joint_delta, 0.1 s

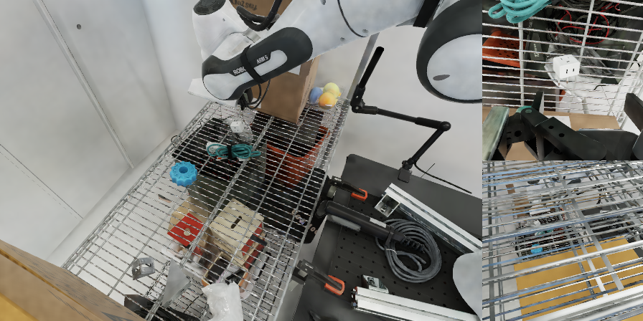R joints -1 52 -13 -76 -7 133 79, 747 -188 142, 5 -24 -97, 99 14 2, 88. Camera 395 362 679, 31 -54 -78, -87 -49 0

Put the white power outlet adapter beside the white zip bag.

R505491495483495498504501
